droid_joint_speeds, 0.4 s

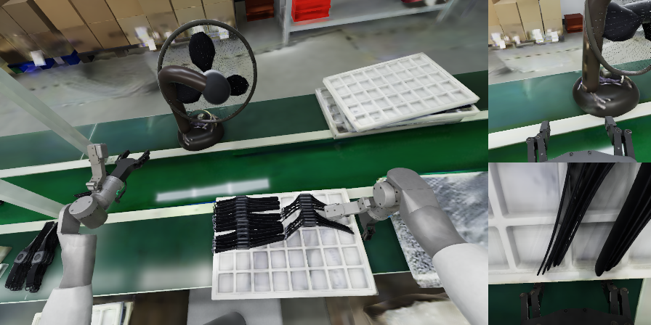R joints 9 73 -36 -76 -14 -2 61, 298 -531 22, 0 -1 -100, 100 -4 0, 72. L joints -1 7 -1 -102 -6 29 -8, 576 212 208, 95 -16 -26, -16 -99 1, 72. Camera 121 -220 761, 54 7 -84, -6 -99 -13

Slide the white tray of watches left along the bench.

[-0.02, -0.02, -0.01, -0.24, 0.01, 0.24, 0.03, 0.00, 0.00, 0.00, 0.00, 0.00, 0.00, 0.00, 0.00, 0.00]
